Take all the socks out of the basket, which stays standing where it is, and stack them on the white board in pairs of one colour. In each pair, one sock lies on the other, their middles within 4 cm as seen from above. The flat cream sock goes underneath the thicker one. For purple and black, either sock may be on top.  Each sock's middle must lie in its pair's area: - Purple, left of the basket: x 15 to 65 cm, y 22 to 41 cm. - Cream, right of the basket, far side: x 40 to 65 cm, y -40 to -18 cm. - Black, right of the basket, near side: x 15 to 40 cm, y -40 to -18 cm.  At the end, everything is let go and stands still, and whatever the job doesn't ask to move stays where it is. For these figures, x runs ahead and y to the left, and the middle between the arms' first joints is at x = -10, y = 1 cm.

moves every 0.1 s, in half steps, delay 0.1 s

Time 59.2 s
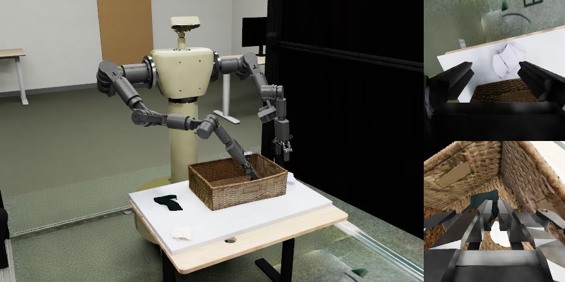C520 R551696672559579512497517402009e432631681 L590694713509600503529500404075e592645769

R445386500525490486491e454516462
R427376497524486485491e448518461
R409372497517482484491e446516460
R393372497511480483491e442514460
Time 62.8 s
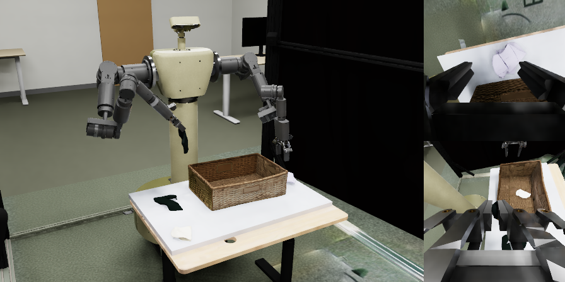C520 R468640675554572543550513414009e395638659 L590694713509600503529500404075e591645769

hold
hold
hold
hold
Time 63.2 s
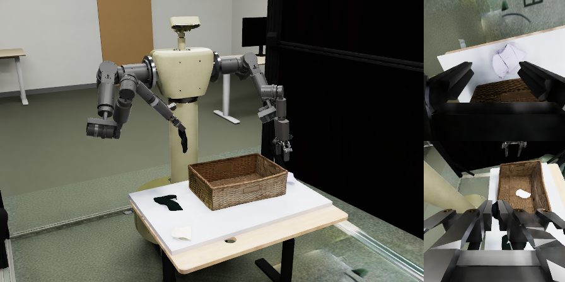C520 R468640675554572543550513414009e395638659 L590694713509600503529500404075e591645769

hold
hold
hold
hold
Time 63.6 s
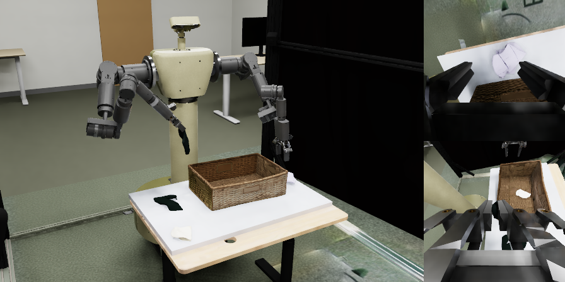C520 R468640675554572543550513414009e395638659 L590694713509600503529500404075e591645769

hold
hold
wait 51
R488520484503504504491e489508503
R455574453511512513491e457532513
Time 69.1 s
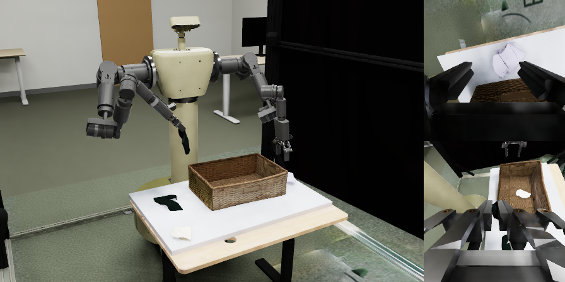C520 R467642674554572543549514414009e391640660 L590694713509600503529500404075e591645769

R409634429519520524491e422556527
R372668430522522532491e403562537
R364656453522520532491e409550540
R399604478516512522491e438530528
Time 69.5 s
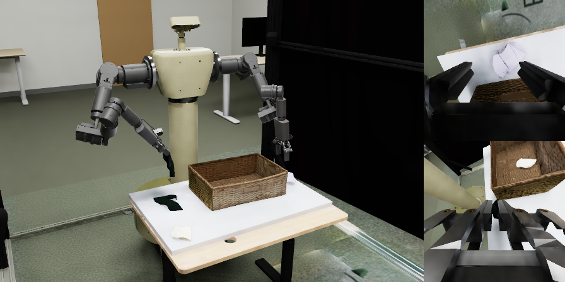C520 R448668662547575546535532412009e380648664 L590694713509600503529500404075e591645769

R455542494507504508491e473512513
R491508500
hold
hold
